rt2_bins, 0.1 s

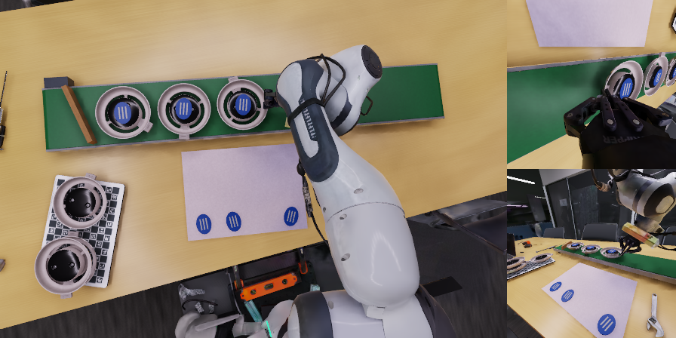R 684 35 84, 3 46 -89, 6 89 46, 5. Camera 459 171 893, 5 -10 -99, -8 -99 9

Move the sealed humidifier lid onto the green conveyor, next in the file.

0 128 128 128 128 128 128 242
